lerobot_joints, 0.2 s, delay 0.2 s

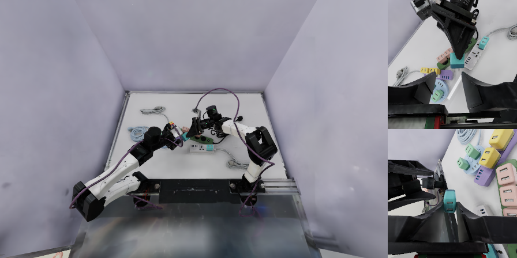R joints 32 102 65 -2 -57 28, 265 37 162, -8 94 -34, 50 -25 -83, 26. L joints -38 50 36 -10 10 21, 239 101 196, 61 -68 -40, -79 -55 -27, 64. Camera -167 11 944, 52 -1 -86, -1 -100 0
{"right_j1.pos": 31.5, "right_j2.pos": 101.6, "right_j3.pos": 64.8, "right_j4.pos": -1.7, "right_j5.pos": -57.1, "right_j6.pos": 27.8, "right_grip.pos": 31, "left_j1.pos": -37.6, "left_j2.pos": 50.2, "left_j3.pos": 36.3, "left_j4.pos": -9.7, "left_j5.pos": 9.8, "left_j6.pos": 20.6, "left_grip.pos": 74}

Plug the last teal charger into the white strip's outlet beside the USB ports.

{"right_j1.pos": 32.6, "right_j2.pos": 100.7, "right_j3.pos": 76.0, "right_j4.pos": -34.3, "right_j5.pos": -49.8, "right_j6.pos": -3.6, "right_grip.pos": 0, "left_j1.pos": -19.8, "left_j2.pos": 49.6, "left_j3.pos": 31.6, "left_j4.pos": -13.2, "left_j5.pos": 27.0, "left_j6.pos": 31.0, "left_grip.pos": 74}
